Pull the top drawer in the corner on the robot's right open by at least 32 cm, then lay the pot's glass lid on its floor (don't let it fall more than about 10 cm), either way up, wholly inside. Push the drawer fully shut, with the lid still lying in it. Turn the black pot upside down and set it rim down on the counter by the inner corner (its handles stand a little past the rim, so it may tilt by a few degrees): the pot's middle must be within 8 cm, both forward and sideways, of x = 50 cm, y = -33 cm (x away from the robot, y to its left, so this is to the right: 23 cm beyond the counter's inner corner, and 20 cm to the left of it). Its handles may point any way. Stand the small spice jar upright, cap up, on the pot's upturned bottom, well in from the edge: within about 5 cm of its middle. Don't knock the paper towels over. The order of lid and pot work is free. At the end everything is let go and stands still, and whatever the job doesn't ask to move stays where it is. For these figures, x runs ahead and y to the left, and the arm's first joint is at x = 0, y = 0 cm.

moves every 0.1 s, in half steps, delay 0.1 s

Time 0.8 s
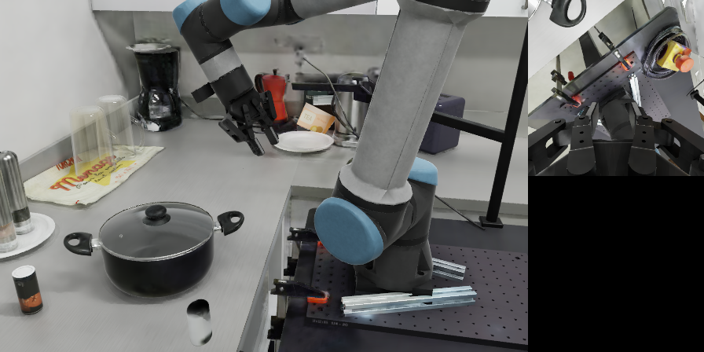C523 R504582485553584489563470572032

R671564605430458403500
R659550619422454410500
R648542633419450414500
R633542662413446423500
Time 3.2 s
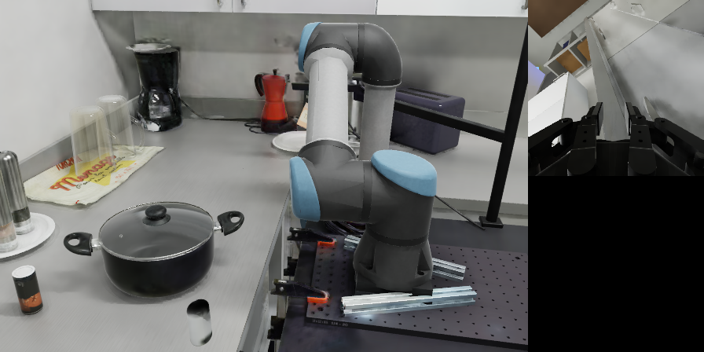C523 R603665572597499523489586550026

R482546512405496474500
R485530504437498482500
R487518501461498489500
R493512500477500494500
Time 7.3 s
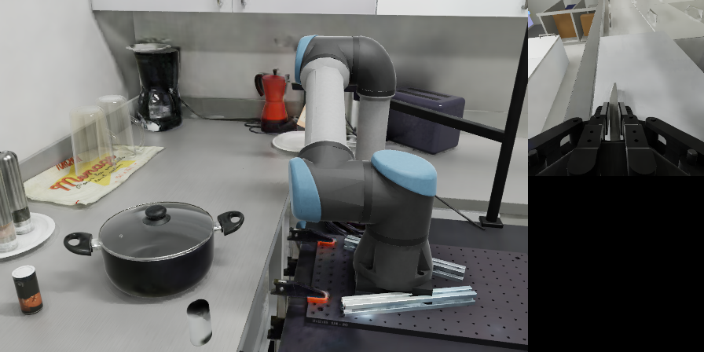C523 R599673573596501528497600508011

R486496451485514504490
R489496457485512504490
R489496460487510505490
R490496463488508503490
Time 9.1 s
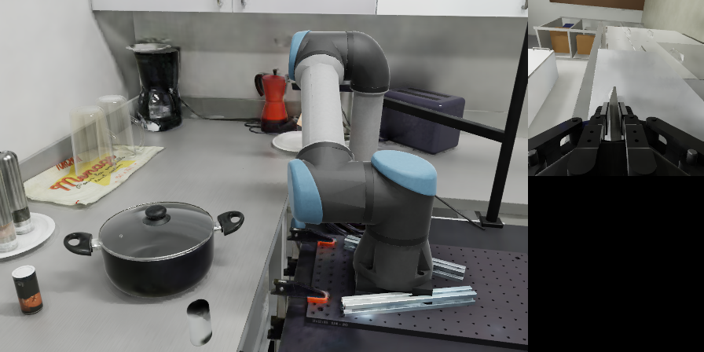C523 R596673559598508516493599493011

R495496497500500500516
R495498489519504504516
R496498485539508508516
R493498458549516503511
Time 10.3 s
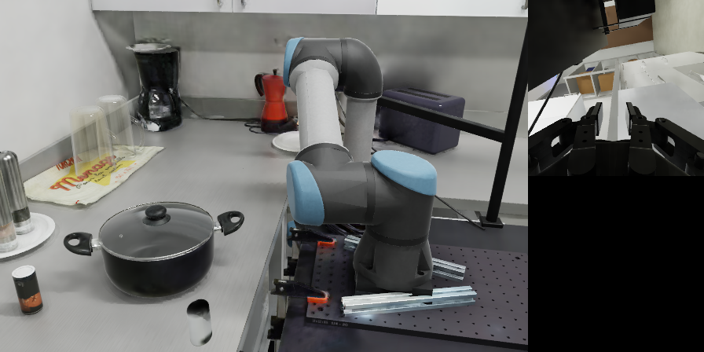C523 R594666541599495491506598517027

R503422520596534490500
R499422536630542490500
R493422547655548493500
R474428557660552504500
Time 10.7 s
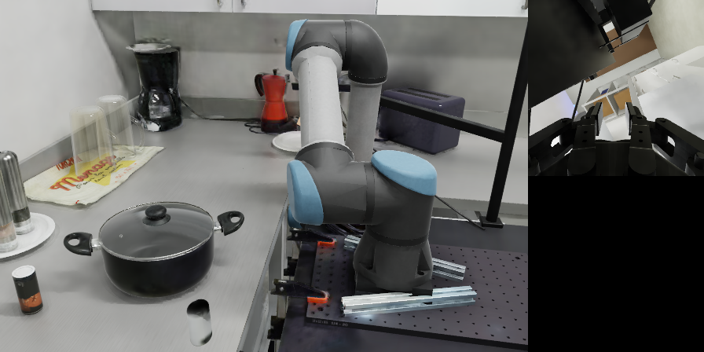C523 R594657542597497475515586548027

R455436566659554515500
R423454580650548534500
R397468591641540547500
R367488604629526563500
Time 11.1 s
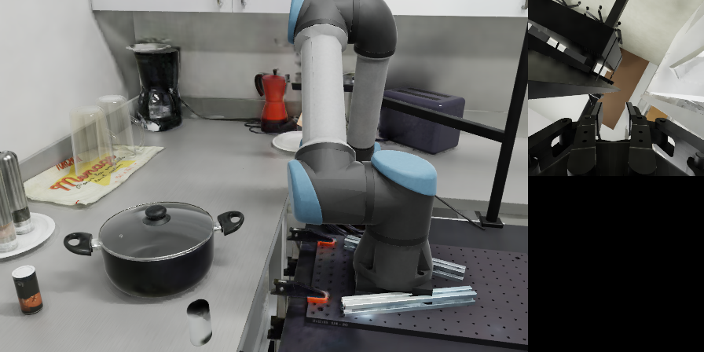C523 R589650549589523460528541587027

R342500613621512572500
R320510617609498578500
R304514618601486582500
R294512613588476583500
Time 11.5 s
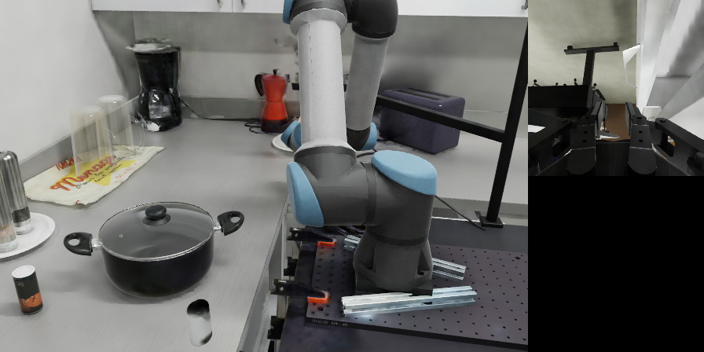C523 R572650562573564476531501595027

R288510606579468582500
R295506594568464573500
R304502581560462568500
R331498568548464557500
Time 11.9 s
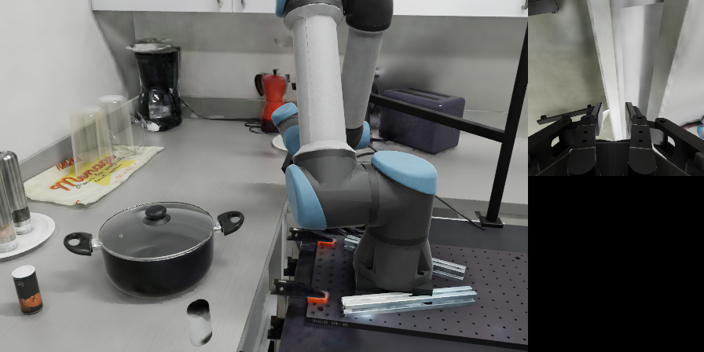C523 R548652575548587509525477594027

R355496558539466548500
R398498540527474534500
R434498524516482522500
R460500511509490511500
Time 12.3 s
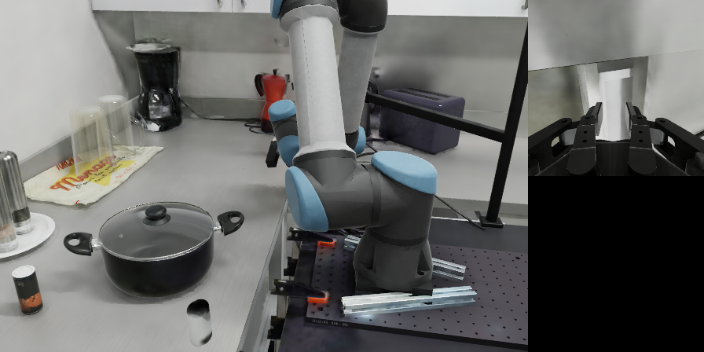C523 R531652583527592530519465592027

R479500502504494505500
R487502498
R492502497
R495502497
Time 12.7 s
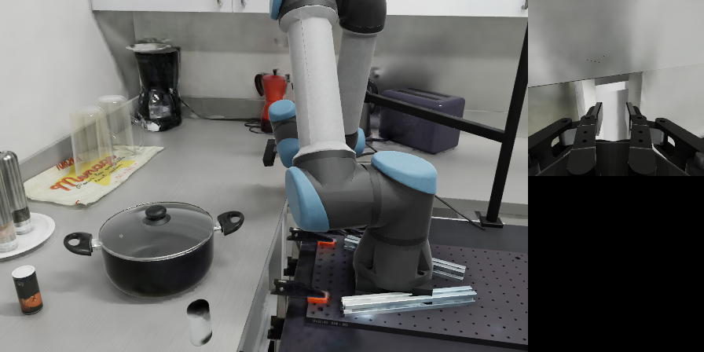C523 R528651584523592533517463591027

R498502496
hold
hold
hold
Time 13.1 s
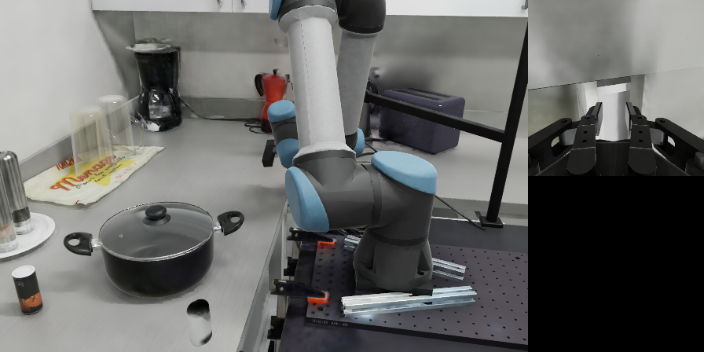C523 R527652583522592533517463591027

hold
hold
R504516501500502500473
R510532500500502500473
R513550507500502500473
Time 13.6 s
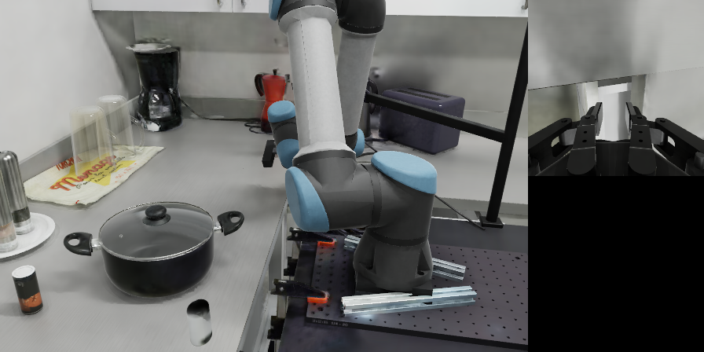C523 R527652583522592533517463591027

R517562514
R518562520500502500484
R518558523
R513544519
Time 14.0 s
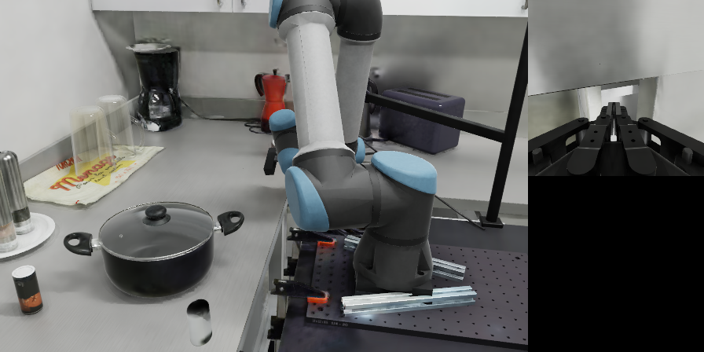C523 R529659584523592533517463591001

R510532517
R506518505497500500499
R502510494494500501499
R499504487490500503499
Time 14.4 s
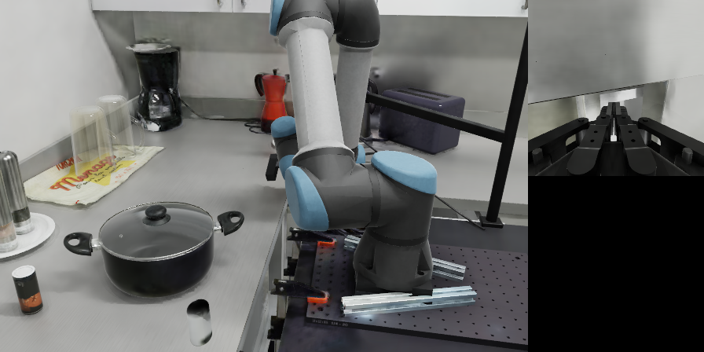C523 R530664585523592532517464592001

R497502480489500502499
R496502475485500504499
R495502469483500503499
R490502459479500505499
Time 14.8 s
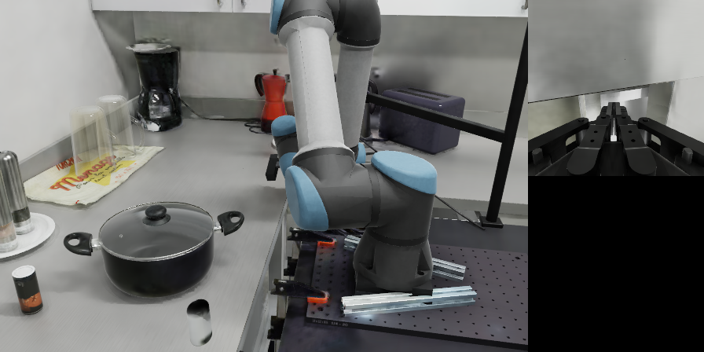C523 R529664583522593528517468593001

R487502449474502506499
R483502434470502508499
R480502422466500510499
R476502406467500511499
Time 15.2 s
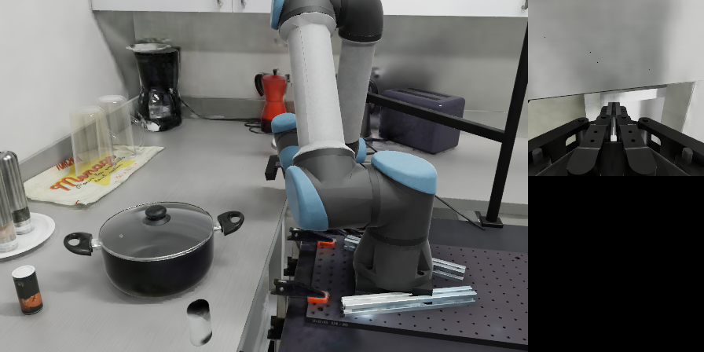C523 R528664578521596519518477596001

R473500394469500512499
R470500377475500511499
R466498365479500512499
R465498357486500510499
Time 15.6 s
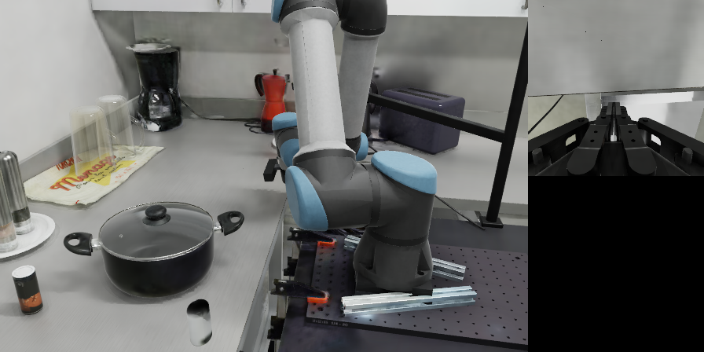C523 R526665566516598507519490598001

R464498351490500507499
R465498349494500505499
R467498351
R470496360
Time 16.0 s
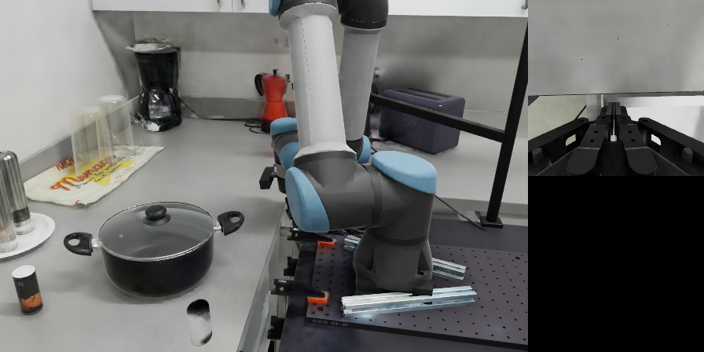C523 R522665548513599501519496598001

R472496371
R475496394
R480496412
R486496441
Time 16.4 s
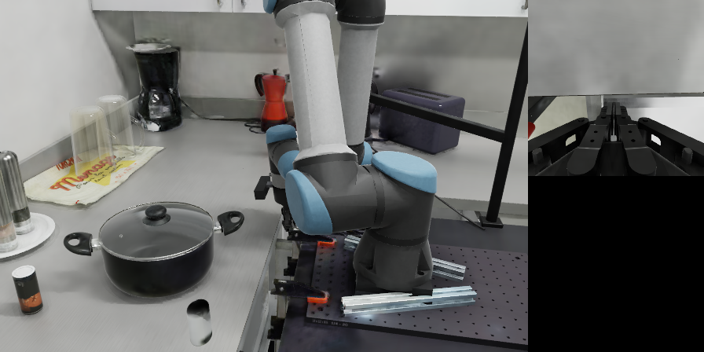C523 R519665532513599501519497598001

R491496464
R494498481
R496498492
R497498498
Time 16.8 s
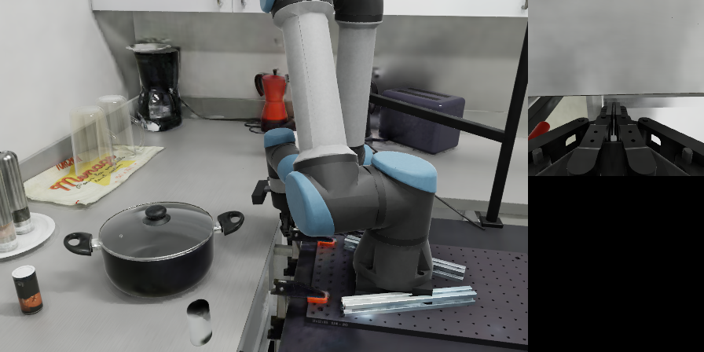C523 R517665527513599501519497598001

hold
R499498504
R499500504
R502500504
R502500504
R502500504
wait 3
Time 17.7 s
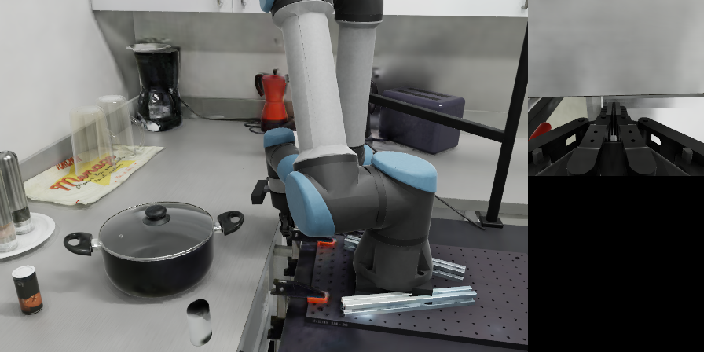C523 R517664526512599501519497598001

hold
hold
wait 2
R499476509500500500540
R497450518500500500540
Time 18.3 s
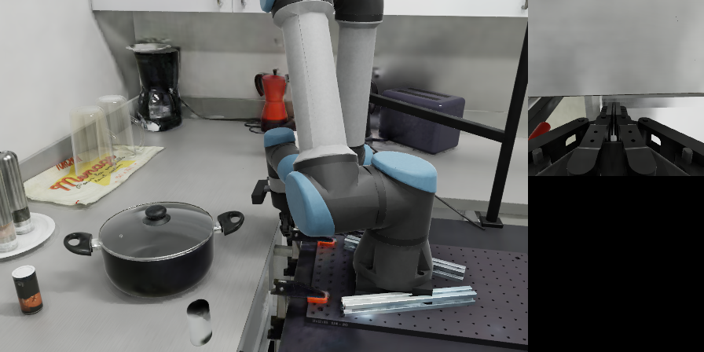C523 R517664527512599501519497598001

R494398518500500497540
R492352514498500496540
R483318503496500495540
R475298490496500495540
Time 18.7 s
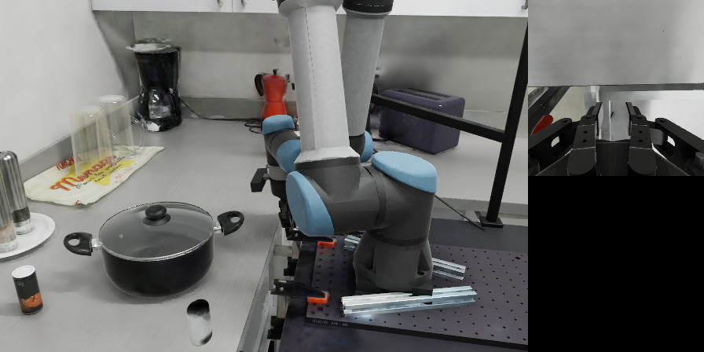C523 R517654529513599500519497598034

R446300469496500495540
R423308450496500492540
R391332429496500492536
R367352414496500492522
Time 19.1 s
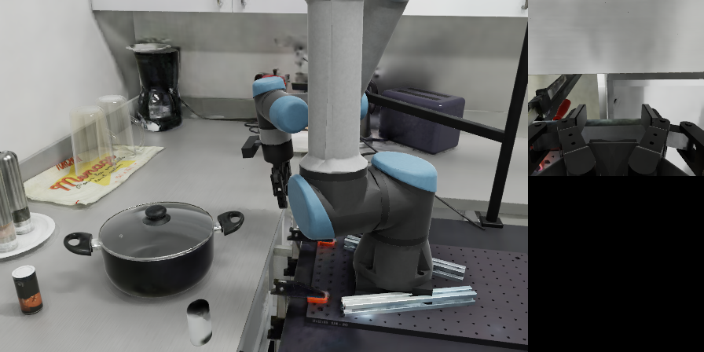C523 R511631527516599499519498598069

R348374403496500492508
R335390397497500493500
R329400392499500492500
R324406391499500492500
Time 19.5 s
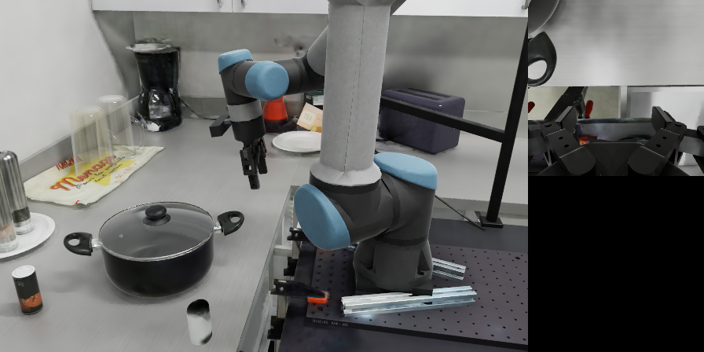C523 R494615516519598497519499598085

R323408390499500492500
R321410389496500492500
R320416388496500492500
R318422387496500492500
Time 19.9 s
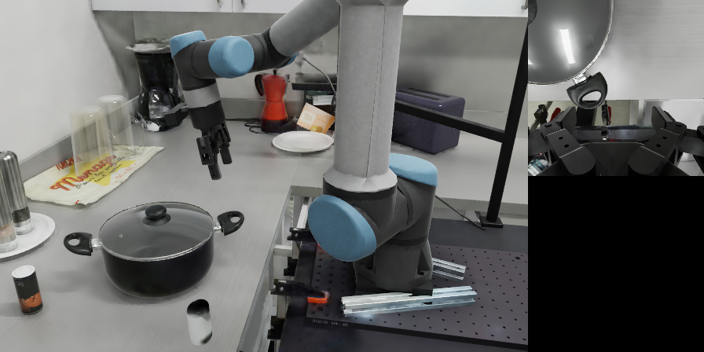C523 R473604504522597496519499598085

R316450385497500493500
R314478386
R336504402
R360522417
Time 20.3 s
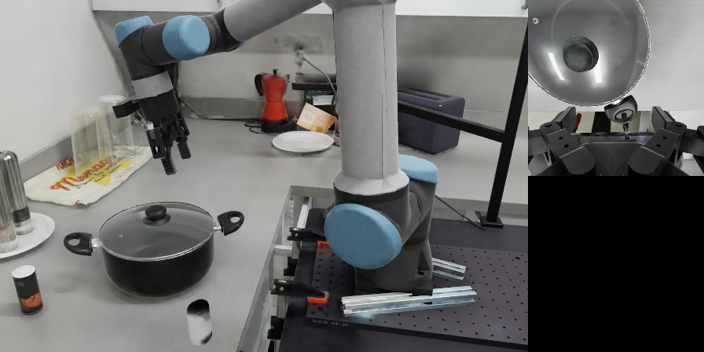C523 R451596491525597495519500598085

R404522441
R439518461
R468512477
R483508486
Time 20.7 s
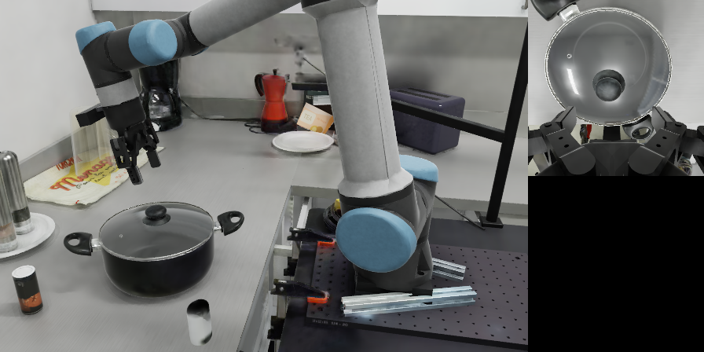C523 R438598484525597495519500598085

R491506491
R496506495
R498504496
R500502497
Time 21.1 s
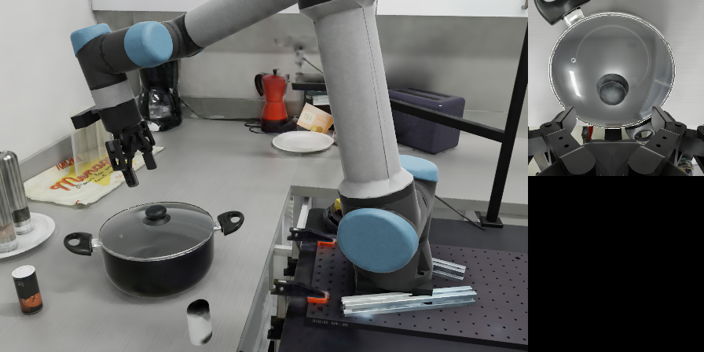C523 R437599483525597495519500598085

hold
hold
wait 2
R506516499500500500490
R508532499500500500490
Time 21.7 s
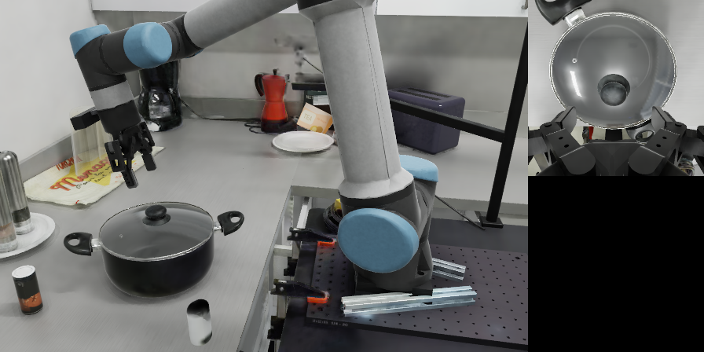C523 R436599482526597495519500598085

R518560496500500500490
R523582495
R526590494
R528590495
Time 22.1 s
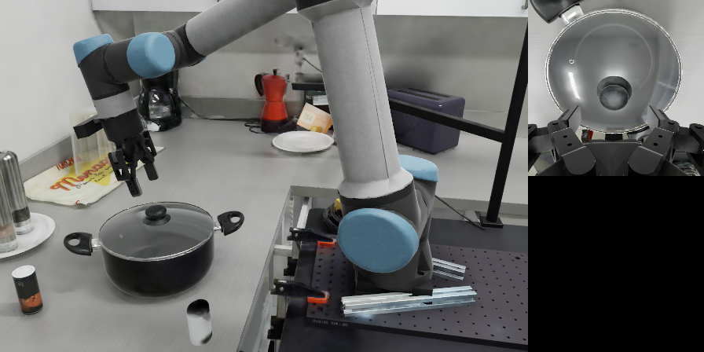C523 R438605482525597495519500598075

R525578496
R521566498
R516546499
R512530501
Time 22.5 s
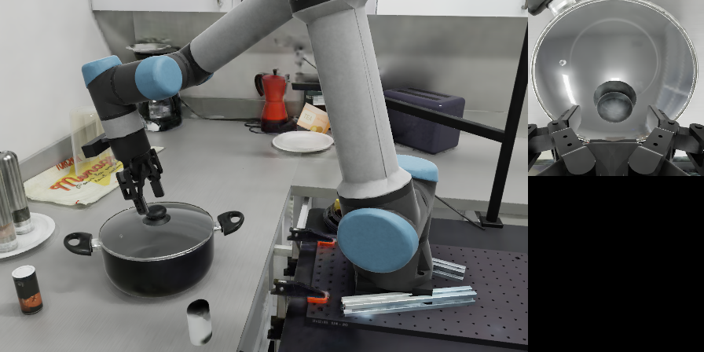C523 R440614481525597495519500598075

R509518501
R506510502
R504506501
hold
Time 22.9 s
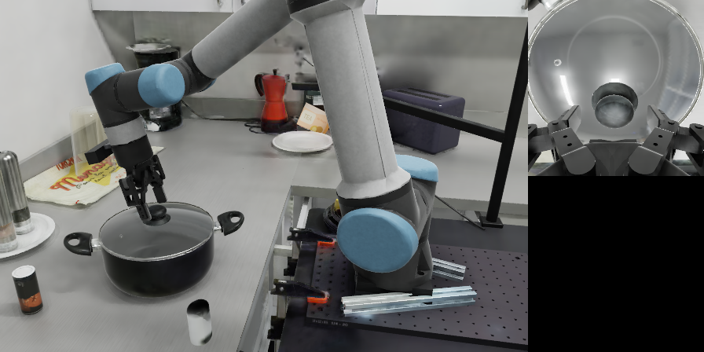C523 R441617481525597495519500598075

hold
hold
hold
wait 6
R499498502500500500460
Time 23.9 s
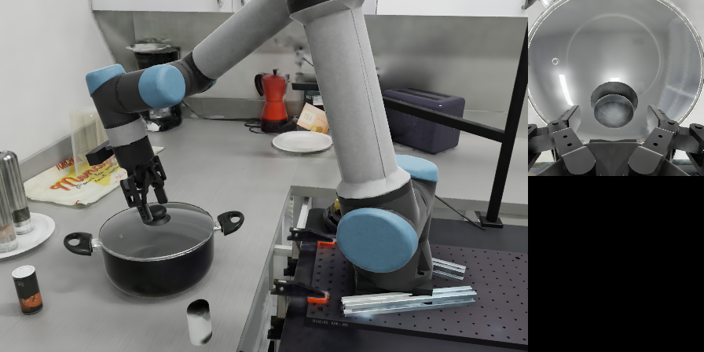C523 R442617481526596495519500598075

R499498502500500500460
R500498500500500500460
hold
R500498500500500500460
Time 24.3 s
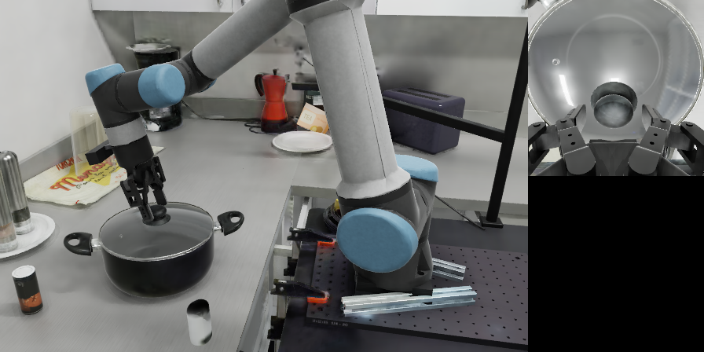C523 R441617481526597495519500598056

R500498500500500500460
R500478500500500500460
R502460501500500500460
R507440507502500501460
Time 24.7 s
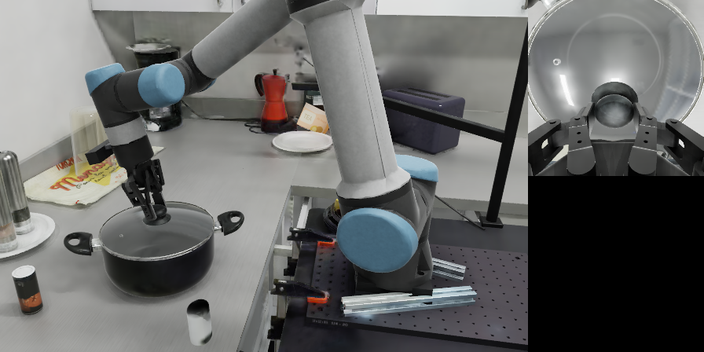C523 R442617481526596495519500598043

R512424514
R527420534
R544420551504500501490
R574430585506500499490
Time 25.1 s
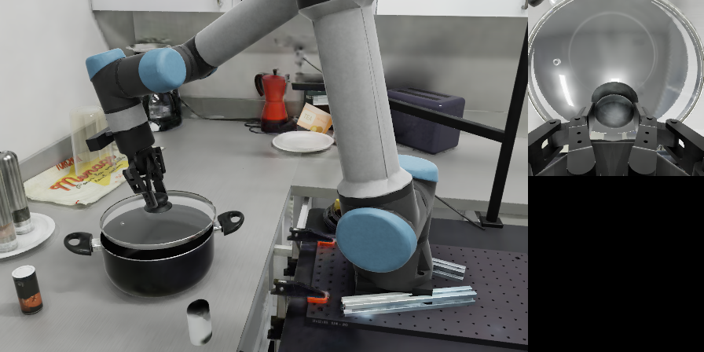C523 R443609482526596495519500598043

R598438614508500499490
R622454639511500498490
R640468655511500498490
R649482663512502497490
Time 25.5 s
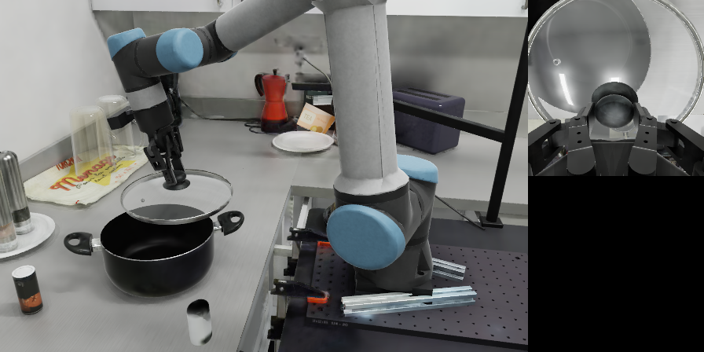C523 R453601495526596498519497598043

R654490667512502497490
R656502671514502498490
R656510671514502498490
R656520671514502498490
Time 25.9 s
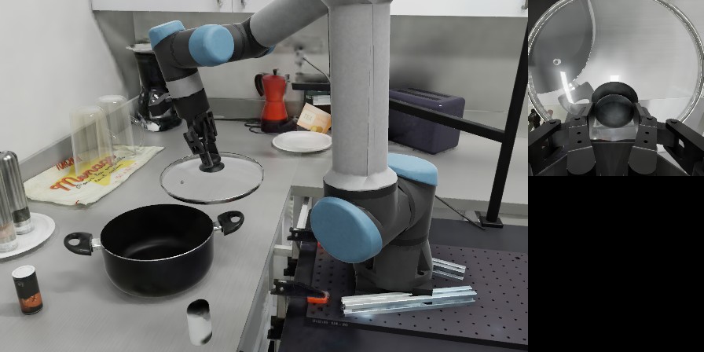C523 R471600515527596503519492598043

R657528669512502497490
R655538668512500497490
R656546666512500497490
R656558664512500497490
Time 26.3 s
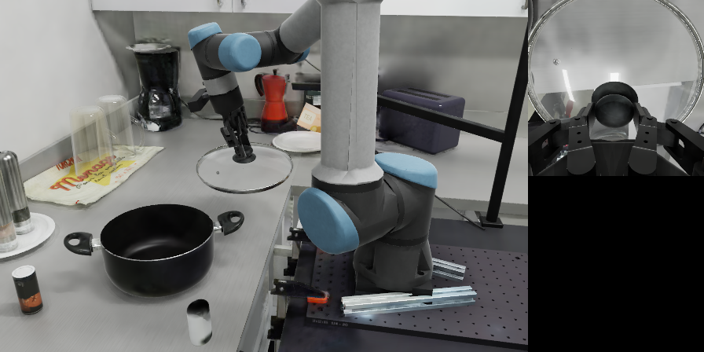C523 R489603536528596508520486597043

R657566659512502497490
R658576653511502498490
R659582646511502498490
R656584629511504498490
